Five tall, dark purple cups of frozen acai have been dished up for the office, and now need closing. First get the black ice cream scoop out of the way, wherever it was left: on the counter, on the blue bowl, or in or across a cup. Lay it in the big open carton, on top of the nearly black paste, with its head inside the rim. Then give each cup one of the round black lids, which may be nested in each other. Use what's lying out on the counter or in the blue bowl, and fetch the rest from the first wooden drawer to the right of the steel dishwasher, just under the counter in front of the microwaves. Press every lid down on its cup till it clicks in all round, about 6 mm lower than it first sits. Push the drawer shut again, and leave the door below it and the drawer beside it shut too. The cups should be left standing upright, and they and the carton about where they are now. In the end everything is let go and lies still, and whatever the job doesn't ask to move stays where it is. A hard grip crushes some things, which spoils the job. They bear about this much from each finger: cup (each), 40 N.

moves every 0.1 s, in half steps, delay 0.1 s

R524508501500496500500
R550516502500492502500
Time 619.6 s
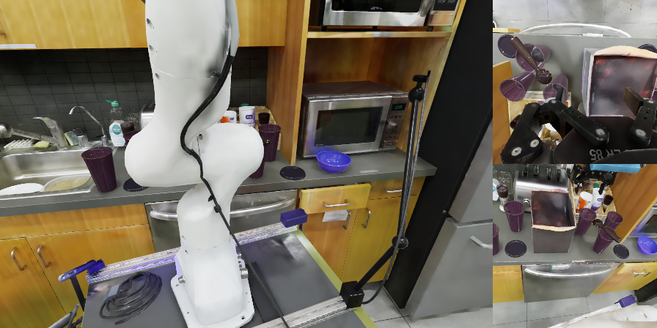C528 R461549474504600505402505482087e481476353

R576524502502484504500
R594530505502476504500
R596532503504472504500
R594536501504470504483
R590538500504470504483
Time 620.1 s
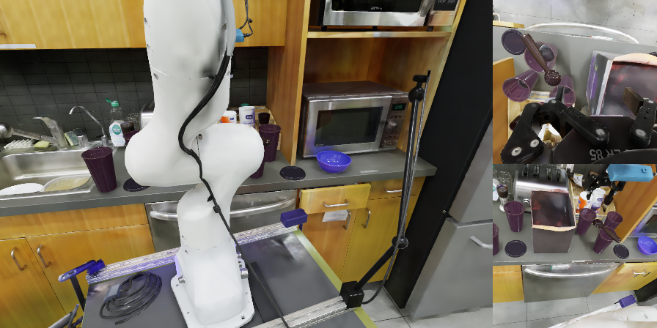C528 R474554476501600504404502472085e482477353

R586538498504470504486
R586540500506470502483
R586542502506470502488
R584542502506470502490
R586544504506470502500
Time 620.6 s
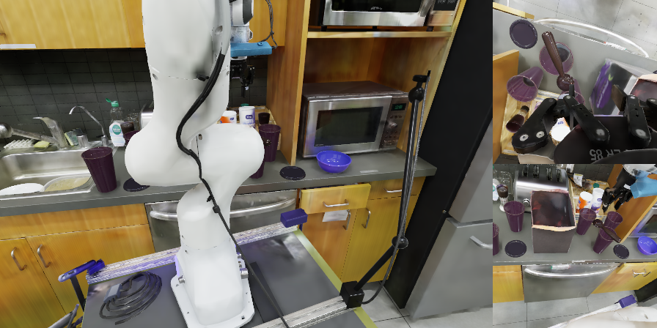C528 R490562476497600506410500456058e485477353

R588548508506468502500
R587548510504470502500
R575560510504470502500
R557564513504472504500
R541564514504476504500
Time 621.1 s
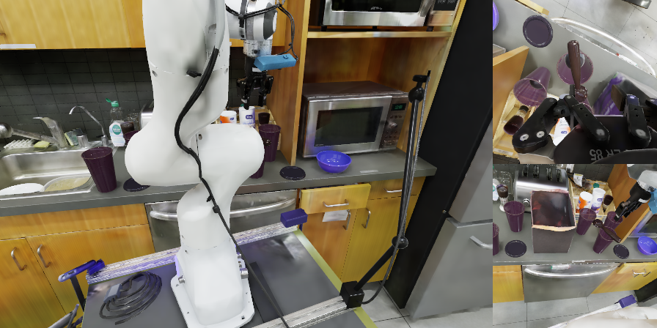C528 R506571476494600508420500441057e487477356

R529556515504478504500
R519540513504484504500
R509532514504490504500
R503528512504494504500
R499526512502494504500
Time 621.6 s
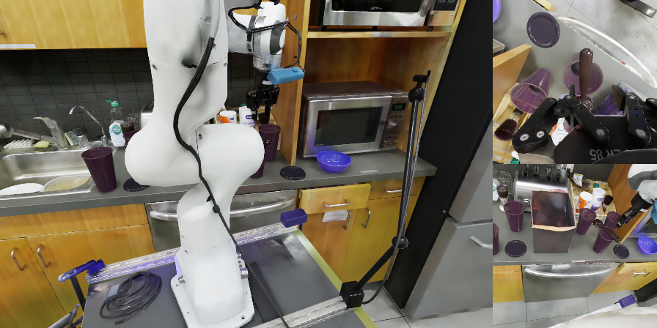C528 R511580476492599508426500433057e487477361

R496526510
R497524512
R497524512
R497522512
R498520510
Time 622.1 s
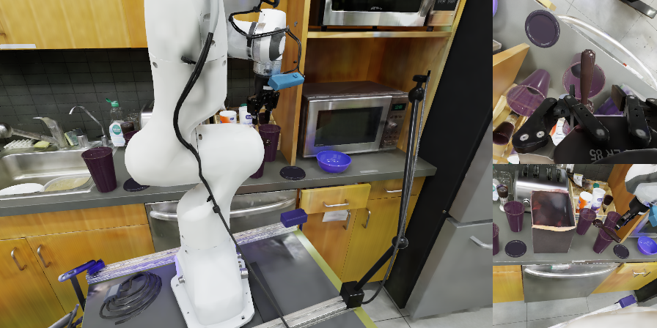C528 R511584477492599508427499432057e487477363

R498512508
R498508508
R496504508
R496502508
R496502508
R496502508
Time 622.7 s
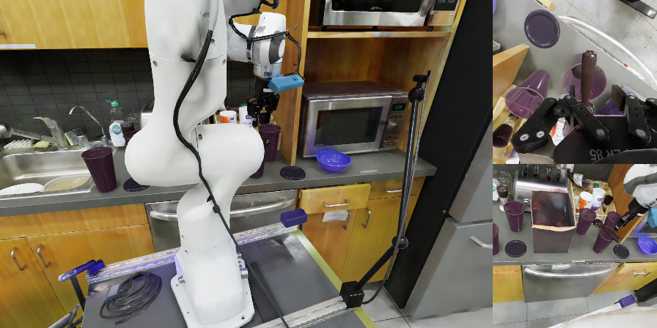C528 R511586477492599508427499432057e487477365

R496502506
R498502504
hold
hold
hold
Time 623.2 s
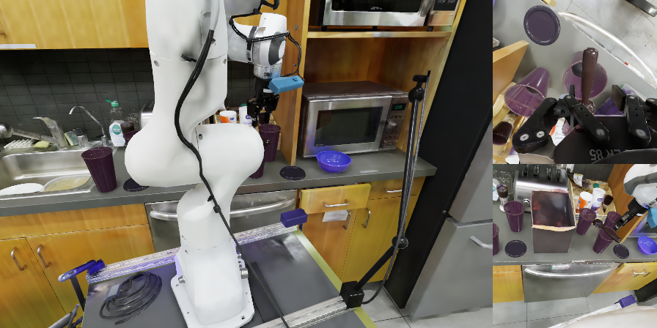C528 R511586478490599509427499431057e487477365

hold
R498526504500504500500
R496546506502508498500
R496554504500510498500
R496556502498508498500
R496548504498508500500
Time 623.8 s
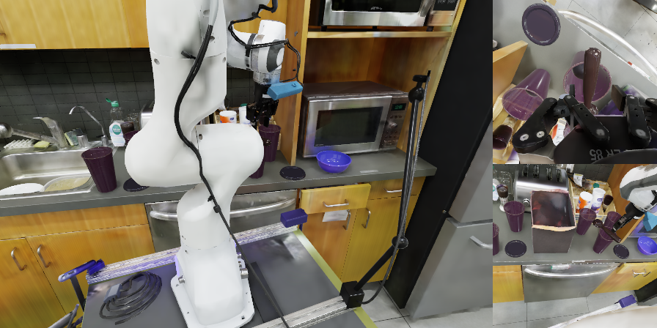C528 R511591479491599510426500433057e487477368

R496540504500508500500
R498530504
R498524502
R498520500
R498518500
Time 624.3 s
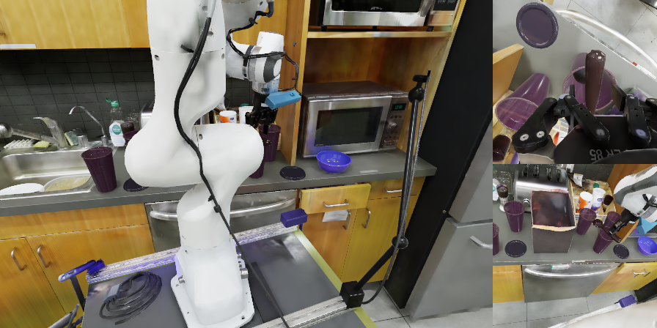C528 R510598480491599510424500435057e485477373

R496520500
R496520500
R496520500
R498514500
R498508500
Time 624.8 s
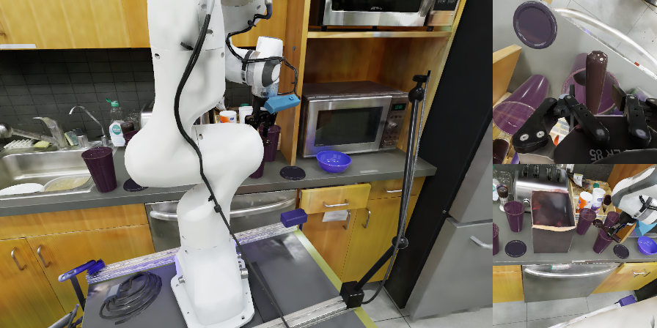C528 R510601480491599510424500436057e485478375

hold
hold
hold
hold
R498500498500500500460
R498500498500500500460
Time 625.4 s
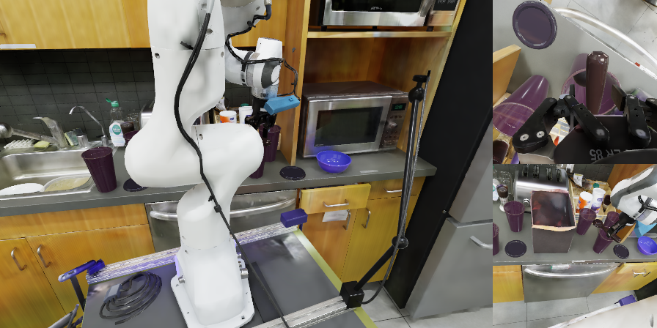C528 R510602480492599510424500436056e485478376

R498500498500500500460
R500500498500500500460
R500500498500500500466
R500500498500500500475
R500500498500500500475
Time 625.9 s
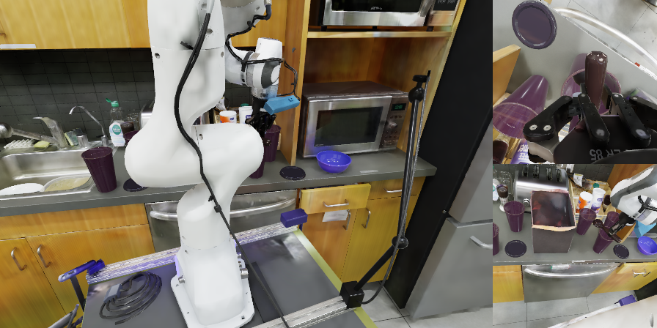C528 R510602480491599510424500435026e485478375

R500480498500500500475
R500460498
R496442500
R490428500498502500490
R480424501496520502490
R470426503494536504490
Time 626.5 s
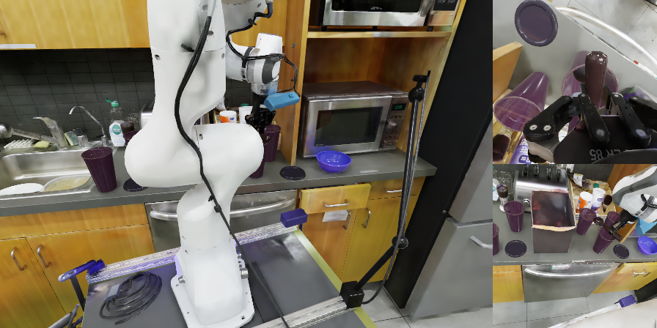C528 R509598480491599511423500436026e485477373

R462436506492546504490
R460442506492552504490
R460450506490554504490
R460452506490556504490
R460456506490556502490
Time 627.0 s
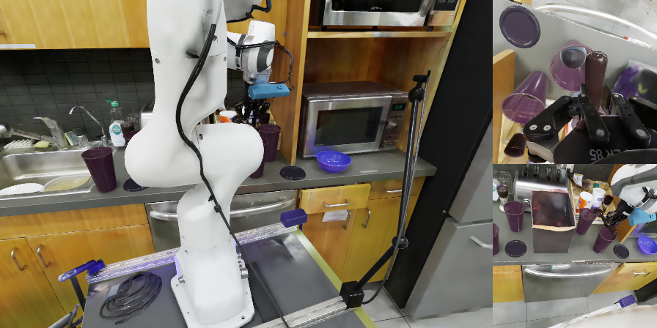C528 R500590482489599512409494460026e485477368

R460456508490558502490
R460458508490558502490
R460460508490558504490
R460462506490558504490
R460462506490558504490
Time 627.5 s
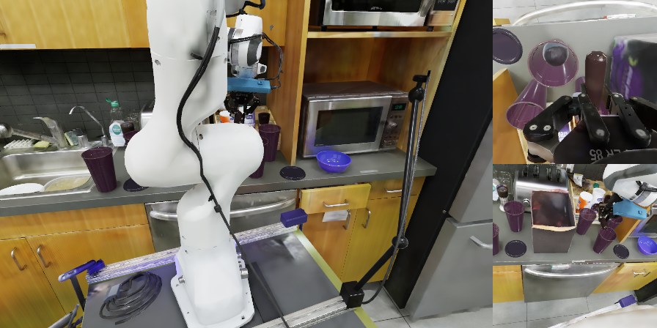C528 R491585485488599512401489494026e484477367

R458462508490558504490
R456462508490558506490
R454464508490558506490
R454464508488558507490
R452464508488558507490
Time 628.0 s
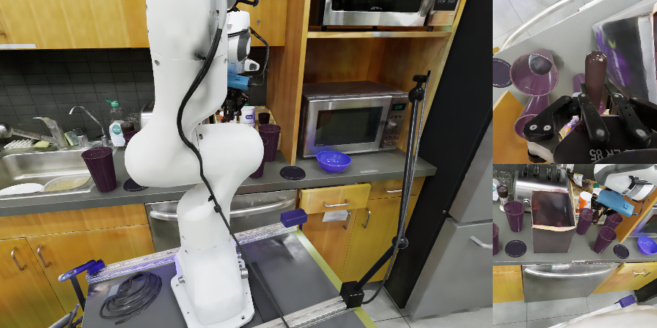C528 R481582487489598513405485528026e482476367

R452464510488558507490
R453466512490558508490
R455466512488558509490
R455468512488558507490
R455470514488558507490
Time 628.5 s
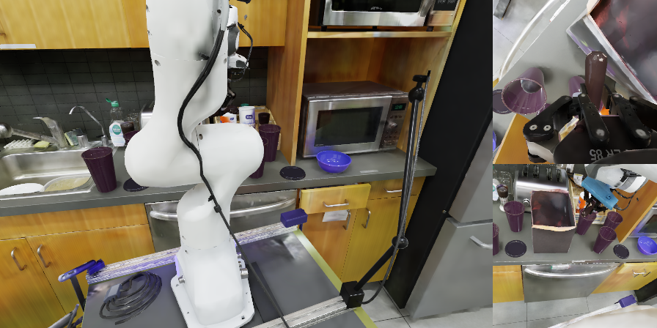C528 R471578489487598513422482559026e481476367

R453470514488560507490
R453472516486560507490
R453474516486558507490
R453474518486558507490
R453476518486558507490
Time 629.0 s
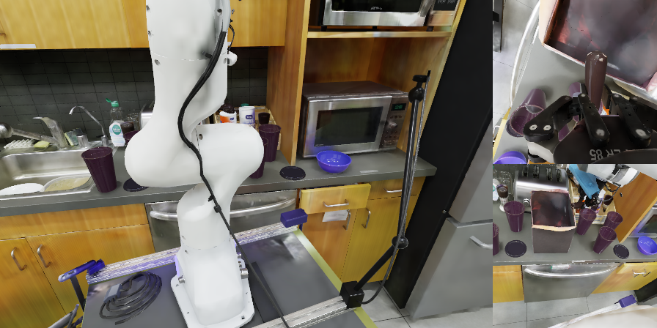C528 R461574491487598514448481583026e479476367

R451474518486558509490
R451474518486558509490
R451474518486558507490
R451474518486560507490
R449476518486560507490
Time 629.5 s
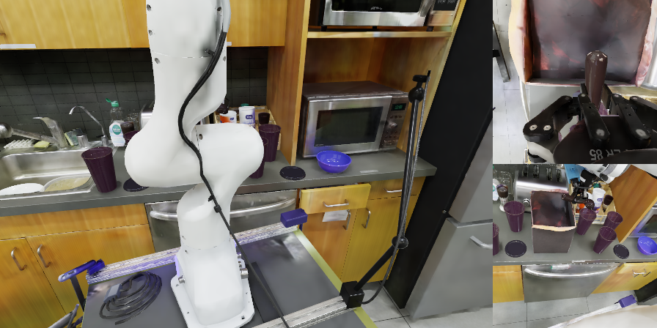C528 R451571494486598515481483597026e477476369

R447478519486558509490
R447478519484558509490
R447480519484558509490
R445482519484558509490
R443488519484558509490
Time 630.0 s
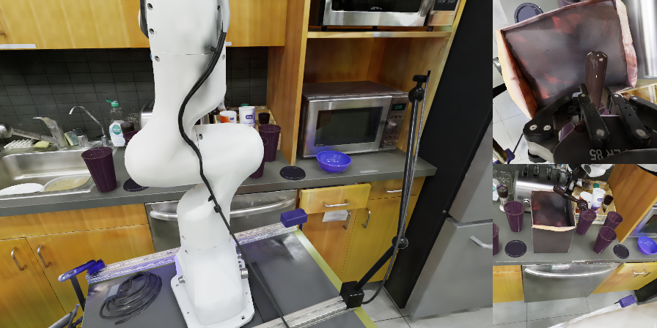C528 R442569496485598515516487598026e475477372

R441492519484558509490
R443502519484558509490
R445510519486558509490
R451524518488550507490
R459530518490542506490
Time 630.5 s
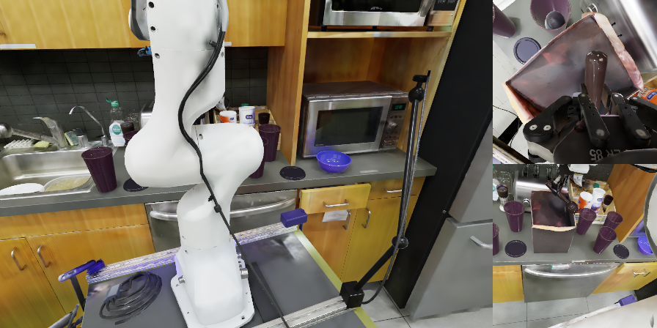C528 R432570498484598514549495587026e473477376

R467532518492534504490
R477520515494524502490
R483520513496514502490
R487516513498508502490
R488514511498506502490
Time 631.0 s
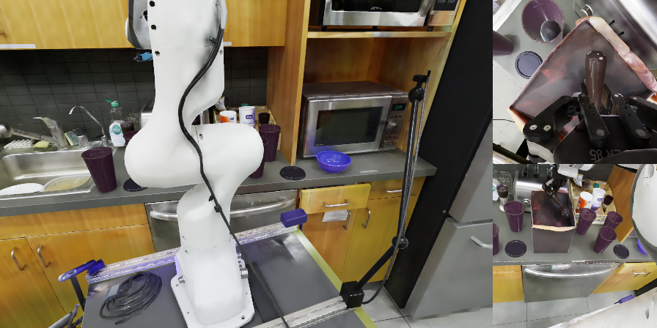C528 R428576499485598513561499579026e471478380

R488514509498506502490
R488514507498506502490
R488514505
R488514503
R490508502
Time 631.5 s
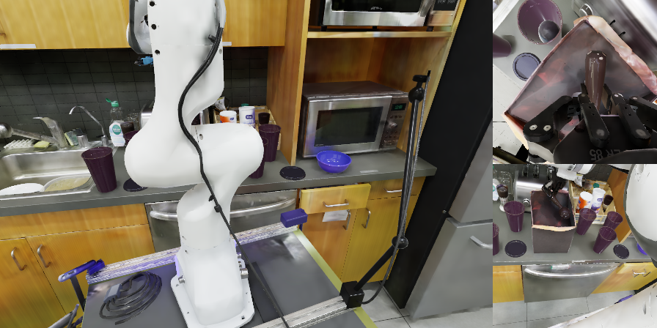C528 R428579500484598513561499579026e470479382

R490504502
R490498502
R490496500
R490496500
R490496500
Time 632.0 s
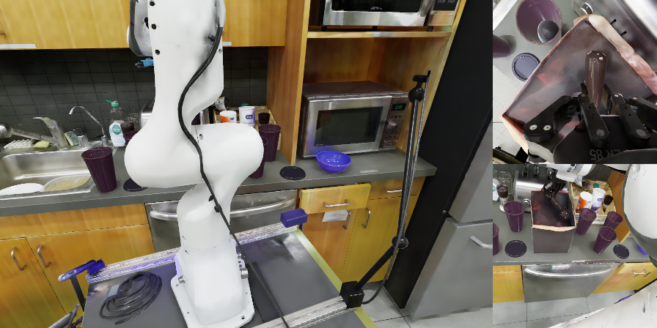C528 R428581500484598513562500579026e470479383

R492496500
R496496502
R500496504
R502496504
R504496504
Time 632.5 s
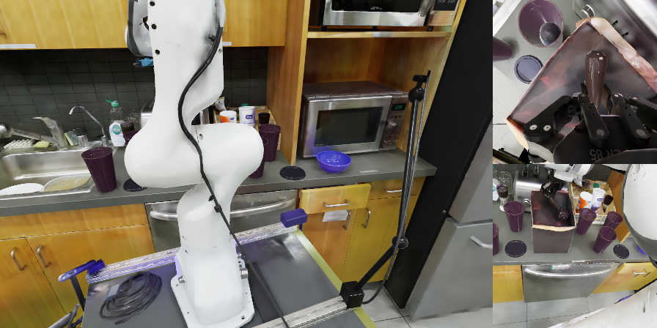C528 R426580500484598513563500578026e470479383

R502496504
hold
hold
hold
hold
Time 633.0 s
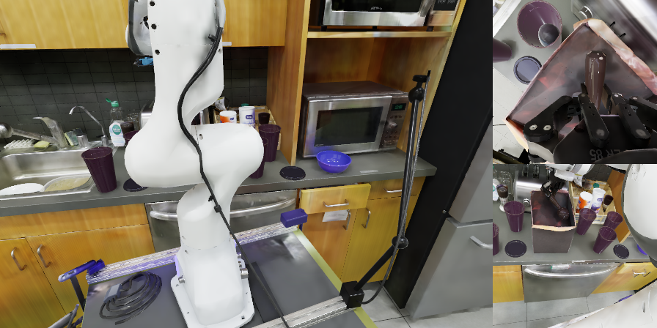C528 R427580501484598513563500577026e470479383

hold
R502508498
R502514498
R502518498
R500520500
R500522500
R500520500
R500500500500500500490
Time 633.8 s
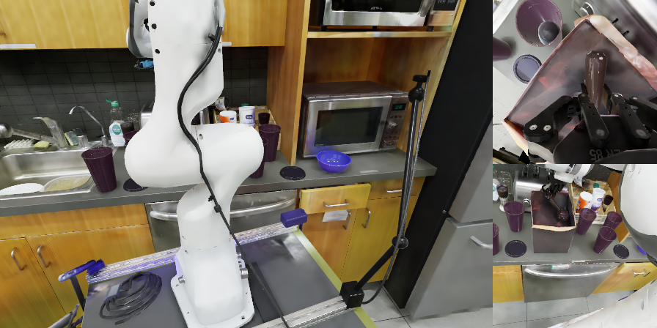C528 R427582500484598512563501577026e470479384

R500500500
hold
hold
R500496498500500500518
R500492498500500500518
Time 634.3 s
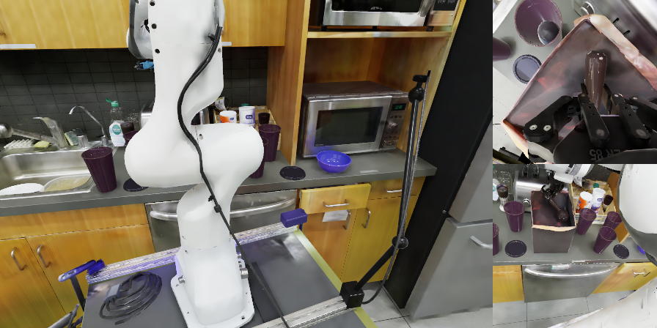C528 R427583500484598511563501577026e469480385

R500492498500500500518
R502496498500500500511
R502500494
R502502492
R502502492
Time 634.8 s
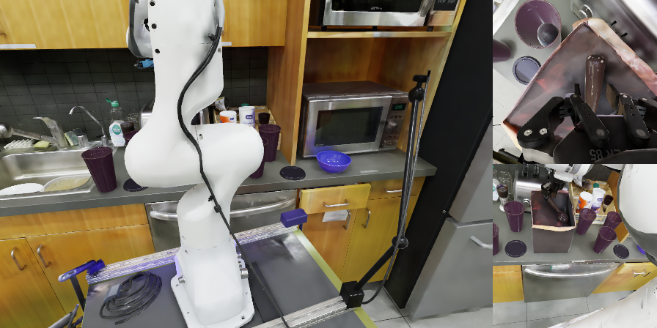C528 R426582501484598512563501577044e469480385

R502502492
R502502492
R502502492
R502502492
R502500494
R502500494
R502500496
R502500496
R502500496
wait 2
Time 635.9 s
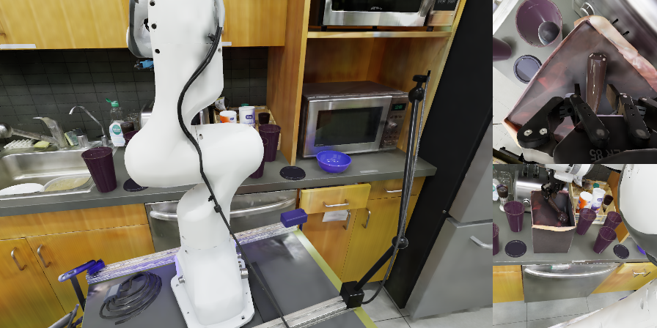C528 R427582500484598511563501577044e469480385

hold
hold
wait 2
R504472500
R506446496504500500500
R522426495
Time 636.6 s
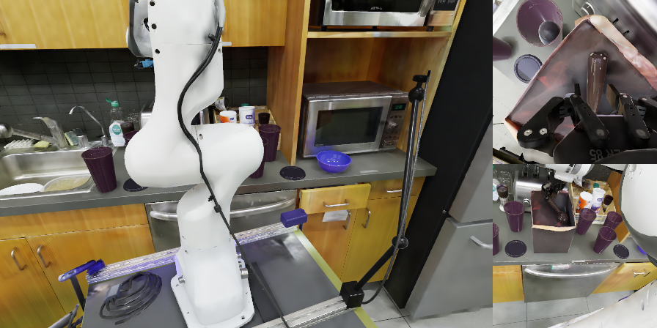C528 R427581500484598512563501577044e470479383

R538416494502498498500
R566438495500490496500
R586462496500482494500
R600482499502476492500
R578496500502480494500
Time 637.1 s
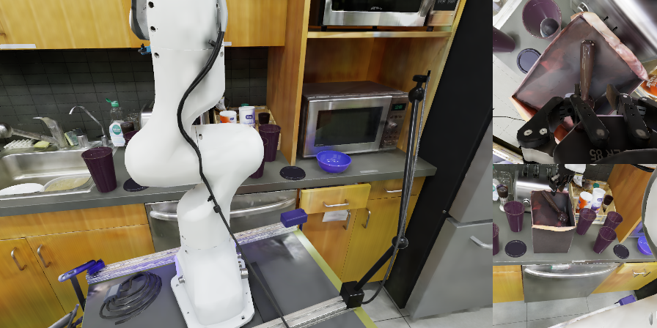C528 R435569498484598513561500579044e473477376

R578508496502478492500
R580514490500474492500
R594518488500472490500
R578514490500476492500
R582516490502476492500
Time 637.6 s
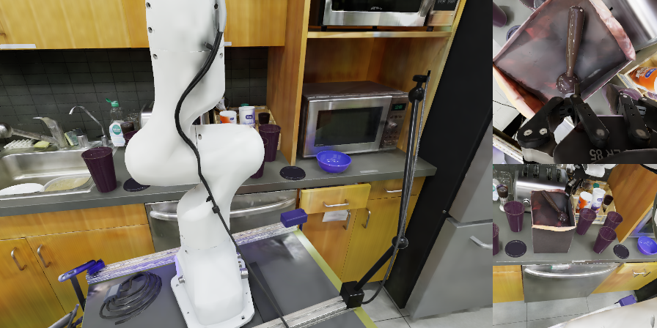C528 R449571497485598511551498586044e475477375

R584518488502474490500
R596520487502472490500
R578516490502476492500
R580518490502476492494
R584520490502474490494
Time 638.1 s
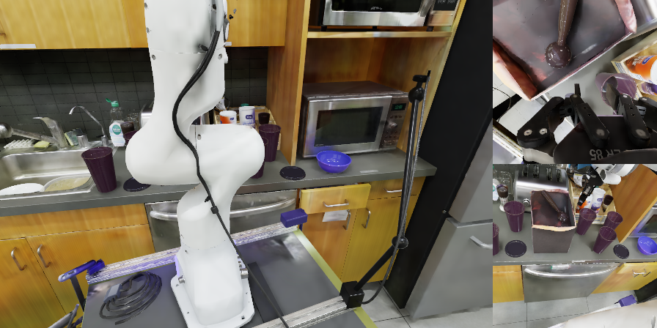C528 R463574495486599510540496592043e477477373

R594524490502472490495
R578520492502476490500
R582520492502476490500
R586522492502474490500
R596526491502472490500
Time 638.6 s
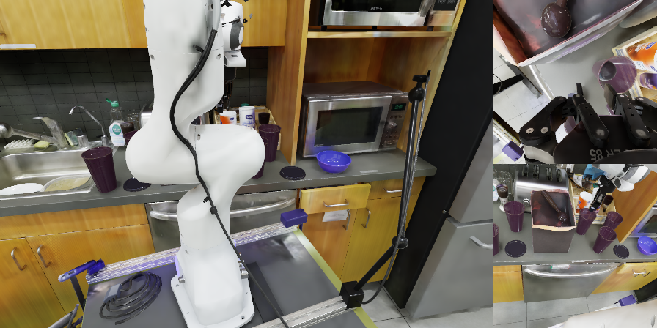C528 R477577493488599508528496596038e479477373

R580522496502476492500
R582524496502476492494
R586526496502474490494
R596532495501470488500
R580528500502476490500
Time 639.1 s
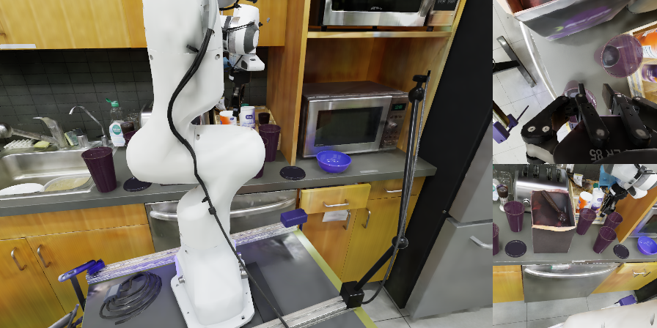C528 R491580490489599507515495599032e480477373

R582532500502476490500
R586536500500474490500
R598540497499470488500
R582534502500476490500
R584536500502476490500
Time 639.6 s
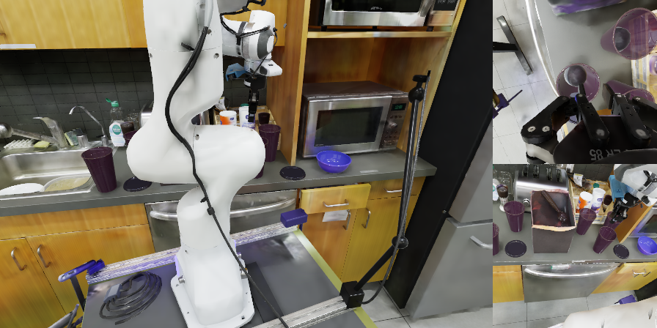C528 R504585487490599505502495600032e482477375

R588540498501474488500
R596546495501470488500
R580540496500476490500
R582544494500476490500
R584548494500474490500
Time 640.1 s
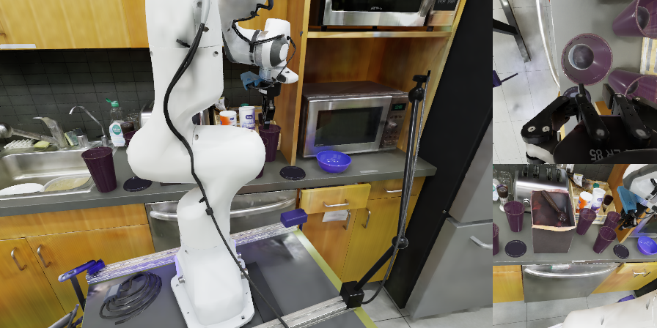C528 R517591484492600504490495599032e484478378

R592556492499470488500
R576548494500476490500
R574552494498474490500
R576558494498472490500
R584564492500470490500
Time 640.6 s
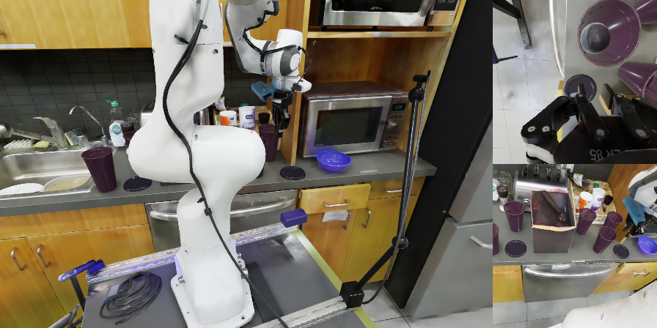C528 R529598481494600503477496597032e485479383

R572554495500476492500
R568562495500476494500
R566568497500474494500
R570576497500472492500
R560564499500478494500
